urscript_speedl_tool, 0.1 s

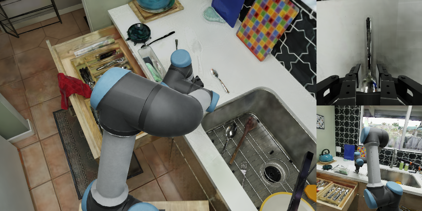R 143 1027 678, 20 97 11, -87 23 -44, 25. Camera 1058, 0 86 51, 100 0 0

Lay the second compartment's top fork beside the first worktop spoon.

speedl(in_tool([-0.001, -0.034, -0.145, 0.00, 0.00, 0.00]), a=5)
rq_move(180)
